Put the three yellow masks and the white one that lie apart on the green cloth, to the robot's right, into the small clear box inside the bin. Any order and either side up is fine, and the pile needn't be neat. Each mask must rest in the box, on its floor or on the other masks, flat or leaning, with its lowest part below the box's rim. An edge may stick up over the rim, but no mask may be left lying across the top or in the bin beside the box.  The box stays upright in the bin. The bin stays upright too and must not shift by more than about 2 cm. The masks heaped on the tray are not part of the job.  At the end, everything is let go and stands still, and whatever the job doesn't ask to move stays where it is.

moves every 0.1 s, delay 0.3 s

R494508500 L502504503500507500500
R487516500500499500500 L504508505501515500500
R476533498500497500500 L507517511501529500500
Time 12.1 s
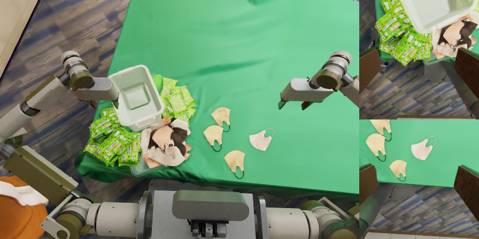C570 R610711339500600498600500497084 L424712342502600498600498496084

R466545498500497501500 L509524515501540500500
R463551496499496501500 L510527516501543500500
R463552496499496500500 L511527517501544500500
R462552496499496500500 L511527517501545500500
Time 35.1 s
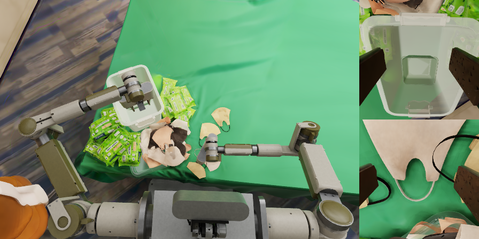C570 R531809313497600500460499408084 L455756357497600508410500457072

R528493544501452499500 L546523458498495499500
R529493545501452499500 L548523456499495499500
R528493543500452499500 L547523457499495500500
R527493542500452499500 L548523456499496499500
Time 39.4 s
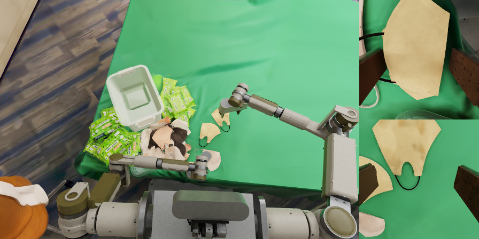C570 R567797366501600499597499524084 L521818293499600500432500427071

L500500500
L499499500
L499498500
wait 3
L500500499500500500481
L500500499500500500481
L500500500500500500494
L500500500500500500495
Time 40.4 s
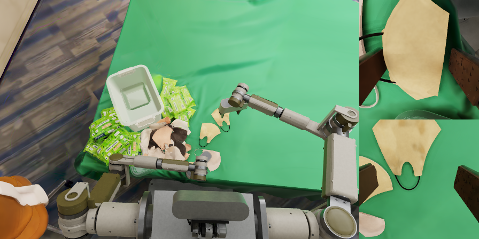C570 R567797366501600499597499524084 L521818293499600500432500427064

L500500500500500500495
L500500500500500500495
L500500500500500500505
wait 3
L500497500
L500495500
L500490501
L500486500
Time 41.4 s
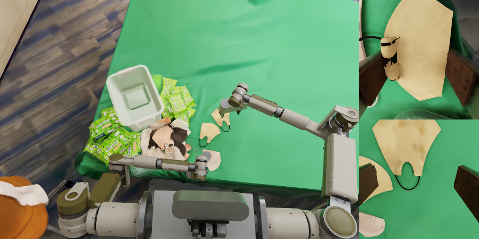C570 R567797366501600500597499524084 L520818293499600500432499427057

L501483500
L500481501
L500489501
L500498501
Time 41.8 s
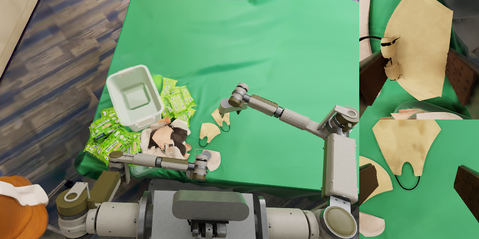C570 R567797366501600500597499524084 L520814293499600500432499427057

hold
hold
L500488500
L500477500500501500500
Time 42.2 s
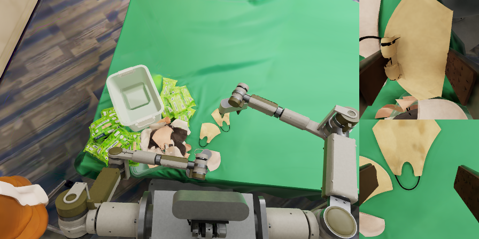C570 R567797366501600500597499524084 L520810293499600500432500427057

L496458506501504500500
L492443511501505500500
L481446526501506500500
L471453538501506500500
L463462546501504500500
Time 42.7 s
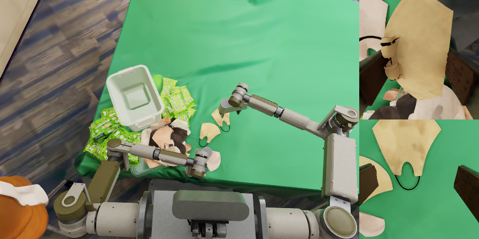C570 R567797366501600500597499524084 L519796293499600499430499429057

L459471549501504500500
L457474551501504500500
L458476548501504500500
L458479549501503500500
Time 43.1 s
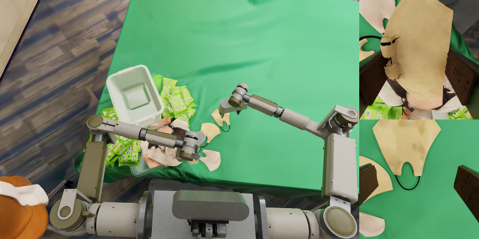C570 R567797366501600500597499524084 L507778309499600499423499436057

L457482549500504500500
L456486550500504500500
L457489550501503500500
L457493549500503500500
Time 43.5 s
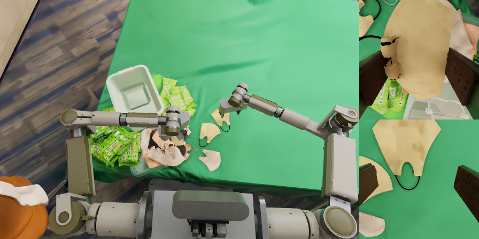C570 R567797366501600500597499524084 L490769330500600500418499442057

L456496550500504500500
L456499549500504500500
L456501550500503500500
L457504549500503500500
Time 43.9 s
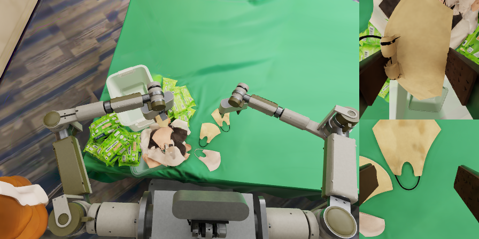C570 R567797366501600499597499524084 L472765352500600500414500448057

L457505548500504500500
L456506549500504500500
L457507549500504500500
L461520544500503500500
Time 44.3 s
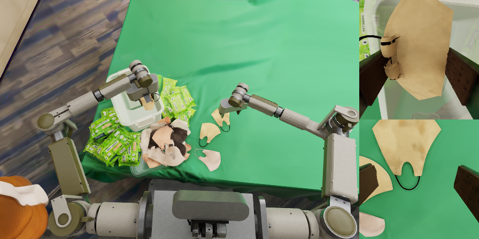C570 R567797366501600500597499524084 L454765374500600500411500455057

L466532540500503500500
L478547524
L491559510
L497564502
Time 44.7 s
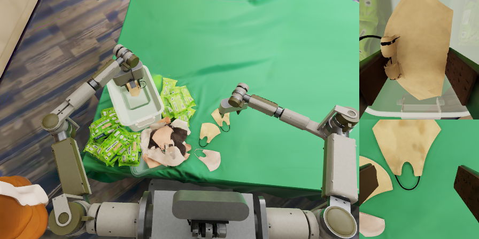C570 R567797366501600500597499524084 L435771396500600500408500460057

L499562499
L501546498
L500532497
L501525499
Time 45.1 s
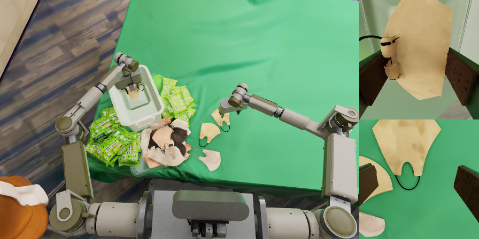C570 R567797366501600500597499524084 L431795401500600500408500460057

L500523499
L501516499
L500511499
L500505500500501500527
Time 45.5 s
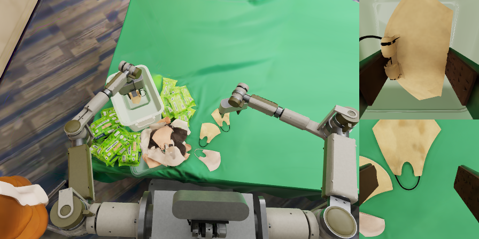C570 R567797366501600500597499524084 L431809401500600500408500460057

L500501500500501500527
L500500500500500500510
hold
hold
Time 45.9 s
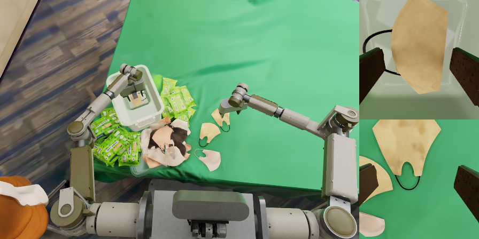C570 R567797366501600500597499524084 L431813400500600500408500461078

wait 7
L500489500
L500478500
L500458501
L499442501
L499435502
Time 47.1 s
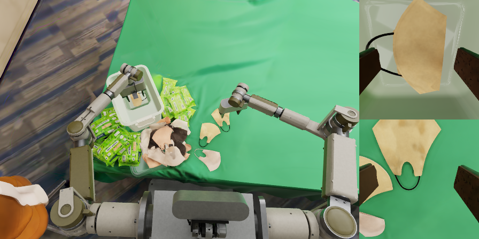C570 R567797366501600500597499524084 L432811400500600499408500462083

L499434503
L507437498501498500500
L515439493501496500500
L533462483501484500500
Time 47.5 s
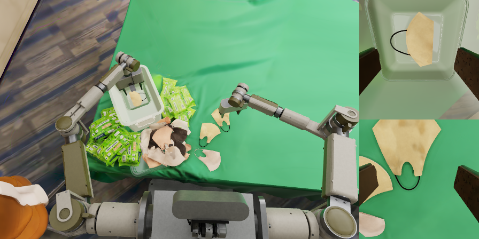C570 R567797366501600500597499524084 L432784400500600499408499462083

L549485472500473500500
L554497467500473500500
L556501467500474500500
L555502467500475500500
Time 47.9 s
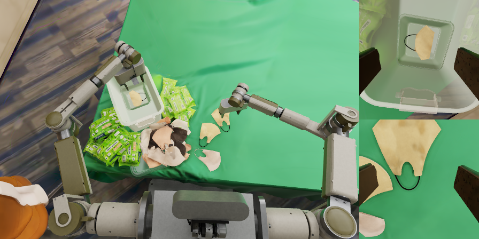C570 R567797366501600500597499524084 L441767394500600500418500443083

L557502467500475500500
L556502467500475500500
L555502467500474500500
L556503467500474500500
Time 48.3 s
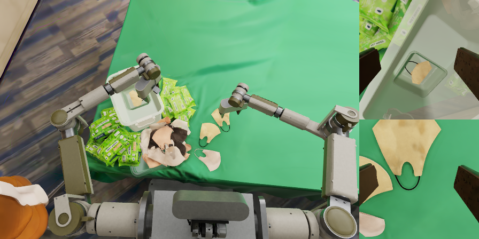C570 R567797366501600500597499524084 L465767379500600500449500414083

L557503466499475500500
L556507467499475500500
L556511467500474501500
L554519467500474501500
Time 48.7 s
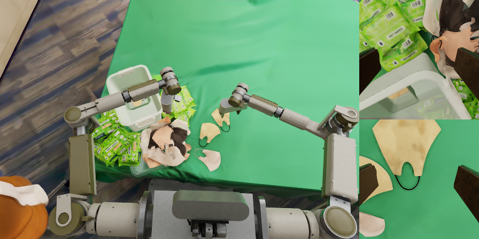C570 R567797366501600500597499524084 L489768365500600500489500401083

L553526468500474500500
L550532469500473500500
L548537470499474500500
L541543474499474500500
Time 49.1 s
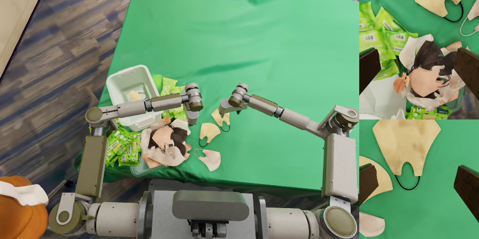C570 R567797366501600500597499524084 L512774350499600499531500405083

L534547478500474501500
L519550486500476501500
L508551493499479500500
L503543495499484500500
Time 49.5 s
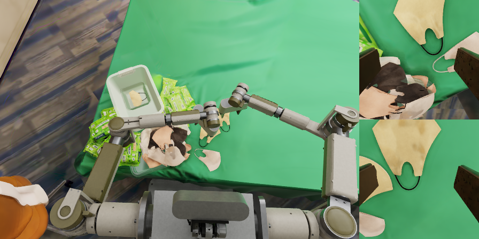C570 R567797366501600500597499524084 L530791339498600499567500426083

L500536498500489500500
L500522499500495500500
L500511498
L500504499
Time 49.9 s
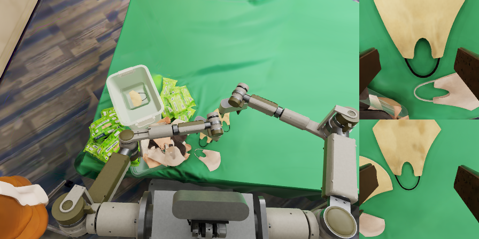C570 R567797366501600500597499524084 L533811337498600499586501448083

hold
hold
hold
L502503498
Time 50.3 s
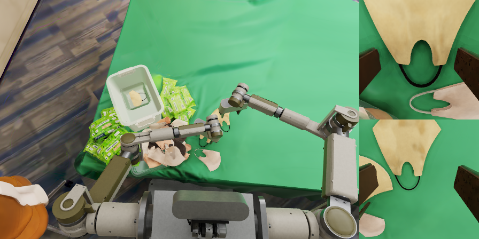C570 R567797366501600500597499524084 L533815336498600498587501451083

L504506496500499501500
L504505499
L504503503
L501503503
L500503501
hold
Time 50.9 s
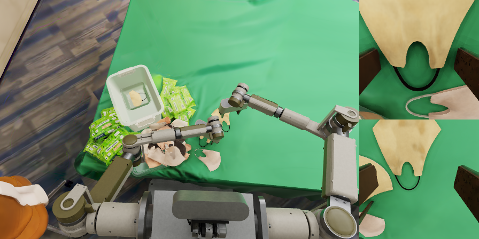C570 R567797366501600500597499524084 L534817337497600499587502452083

hold
hold
hold
hold
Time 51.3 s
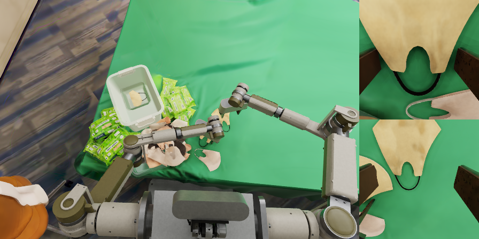C570 R567797366501600500597499524084 L534818337497600499587502452083

L501501500
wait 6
L500500499500499499490
L500500500500499499490
hold
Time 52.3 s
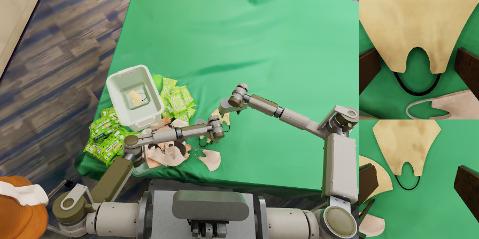C570 R567797366501600500597499524084 L534818337497600499587502451083

hold
hold
hold
hold
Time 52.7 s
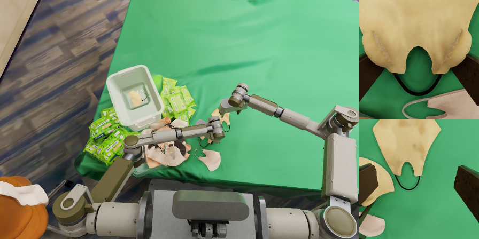C570 R567797366501600500597499524084 L536818336498600499587501451076

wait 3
L500497500
L500494499
L500489500
L500484501
L500481501
L500481500
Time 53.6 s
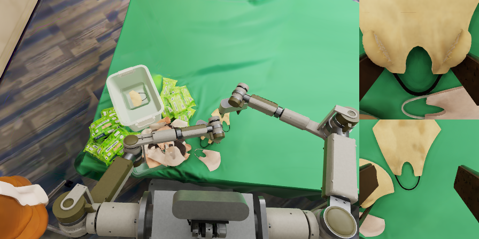C570 R567797366501600500597499524084 L536817335499600498587500451076

L500489501
L500497501
hold
hold
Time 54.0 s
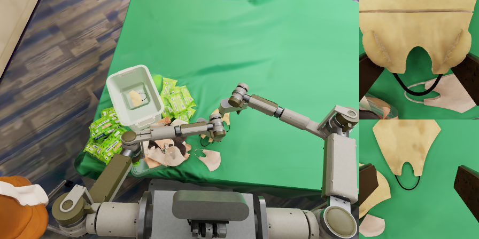C570 R567797366501600500597499524084 L536809336499600498587500451076

L500493500
L500485500
L497464497500513500500
L493446495501525500500
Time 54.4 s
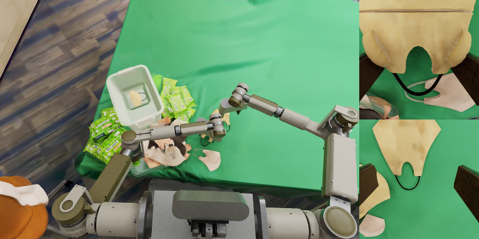C570 R567797366501600500597499524084 L536808336499600498587500451076

L486441498502531500500
L479441500502535501500
R498507497 L464451510502535501500
R497513494 L451462515501536501500
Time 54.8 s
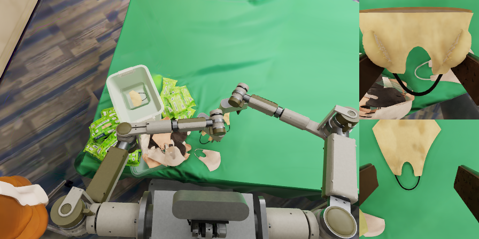C570 R567797366501600500597499524084 L534791334498600499572500430076

R494526487 L443469520501535501500
R492535482498500500500 L442473521501534501500
R494534484 L441474521501532501500
R495529488 L440474521501532501500
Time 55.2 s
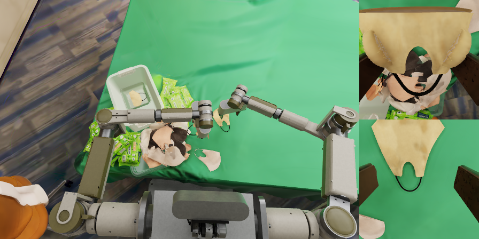C570 R566801364501600500597499523084 L517772338497600501522502403076

R498518494 L441476520501533502500
R499509497 L441478521501533502500
R500504499 L439482521500533502500
L438486521500533502500
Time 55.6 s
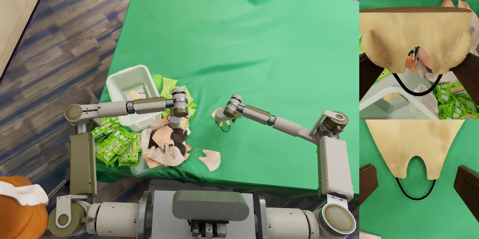C570 R563813358501600498597500524084 L492761347497600504469503405076

L438490520501532502500
L437493520501532503500
L455497514500523502500
L471499509500513501500
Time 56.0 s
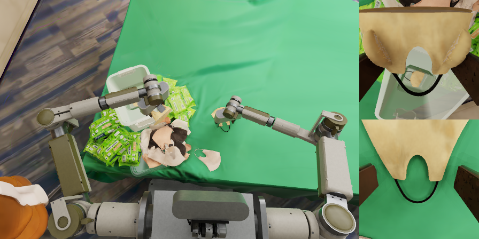C570 R563815358501600498597500524084 L463754357497600506420501440076

L485500505500507501500
L496500501
hold
hold
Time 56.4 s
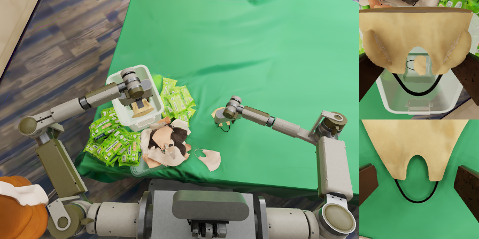C570 R563815358501600498597500524084 L449753362496600507408499462076

R500504500 L496504509
R501508499 L492508518
R500507501 L487522529500499499500
R499504505 L483535538
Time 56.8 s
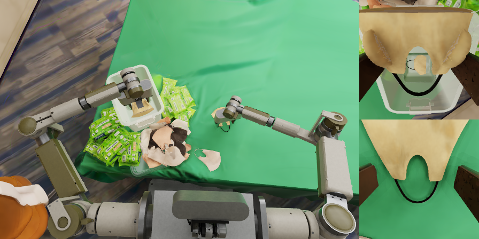C570 R563815358501600498597500524084 L448753364496600508407499462076

R499502504 L485548531
R500502500 L489555522
L491558518
L491559517
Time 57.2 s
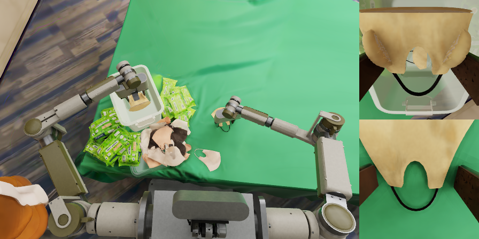C570 R563818360501600498597500524084 L442764377497600508408500461076

L490550521
L487541526
L486531530
L487524530
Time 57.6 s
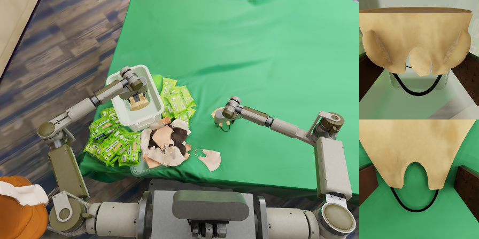C570 R563818359501600498597500524084 L438788386497600508408500461076

L488523528
L490525524
L491522522
L492517520
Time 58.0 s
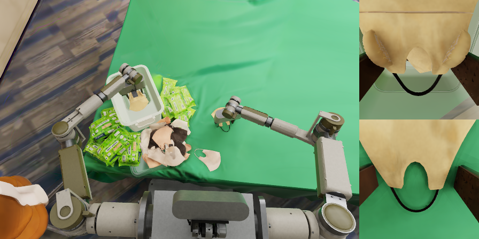C570 R563818359501600498597500524084 L432800400496600508408500461076

L495510514
L499506508
L499503504501500500508
L500500501501500500508
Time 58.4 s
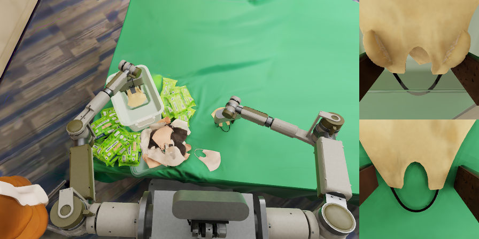C570 R563818359501600498597500524084 L427809409496600508408500461076

hold
hold
hold
hold
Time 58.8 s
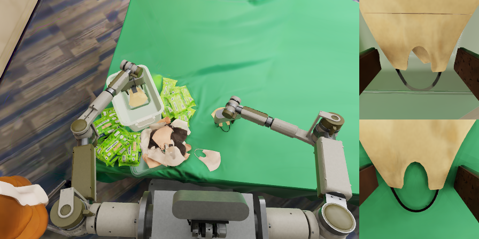C570 R563818359501600498597500524084 L429810410497600509408501462083

hold
hold
R500500500500501499490
R500500500500501499490
hold
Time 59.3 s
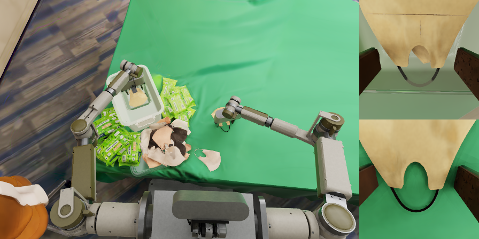C570 R563818359501600498597500524084 L429810410497600509408501462083

hold
hold
hold
hold
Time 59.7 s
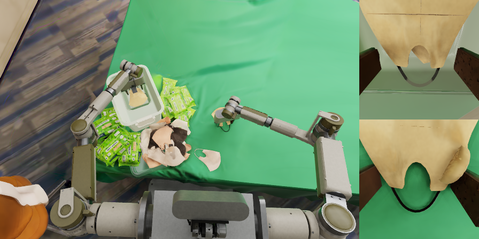C570 R563818359501600498597499523076 L429810410497600509408501462083

hold
R499496500 L500489500
R499493500 L500478500
R483493486500516500500 L500457501
R467494472500533500500 L500440501
R458497465501538501500 L499434502
R455500463501540500500 L499434502
R458502464500539500500 L508437495500499500500
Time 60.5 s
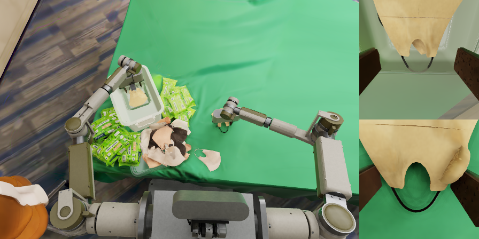C570 R556815354501600498600499496076 L429794409497600508408500462083

R459502465500537501500 L518442486500498500500
R476504479500520500500 L533466472500496499500
R492506493 L544488462500493499500
R499504499500500500508 L547498456499493500500
